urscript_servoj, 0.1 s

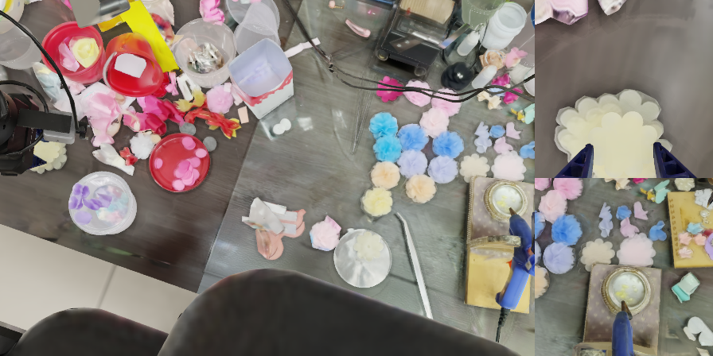R joints 3 -61 -19 -140 -62 84 -72, 343 -321 233, 56 14 -82, 27 -96 2, 103. L joints 1 85 -26 -101 81 52 150, 235 446 37, 3 -12 -99, -96 -29 0, 36. Camera 141 21 869, 20 7 -98, 32 -95 0
servoj([0.0541, -1.0650, -0.3283, -2.4412, -1.0786, 1.4620, -1.2493]) # right
rq_move(0) # right
servoj([0.0140, 1.4839, -0.4568, -1.7620, 1.4166, 0.9155, 2.6160]) # left
rq_move(167) # left

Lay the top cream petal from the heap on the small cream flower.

servoj([0.0499, 1.6318, -0.4168, -1.9003, 1.4915, 0.8935, 2.6177]) # left
rq_move(182) # left
